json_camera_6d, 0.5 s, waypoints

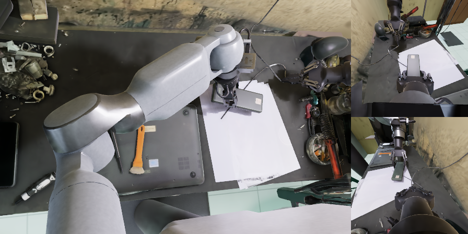R 342 -118 941, -86 4 51, 9 -97 24, 3. L 186 -60 909, 33 31 89, -15 95 -27, 62. Camera 846, 25 -21 -95
{"right": {"position": [0.342, -0.118, 0.941], "rotation": [-0.503, -0.253, -0.827, 0.093, -0.966, 0.240], "gripper": 0.003}, "left": {"position": [0.186, -0.060, 0.909], "rotation": [0.933, 0.042, -0.356, -0.148, 0.950, -0.274], "gripper": 0.062}}

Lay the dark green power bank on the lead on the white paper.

{"right": {"position": [0.342, -0.118, 0.941], "rotation": [-0.499, -0.255, -0.828, 0.093, -0.966, 0.241], "gripper": 0.000}, "left": {"position": [0.194, -0.056, 0.930], "rotation": [0.931, 0.044, -0.361, -0.150, 0.951, -0.271], "gripper": 0.045}}
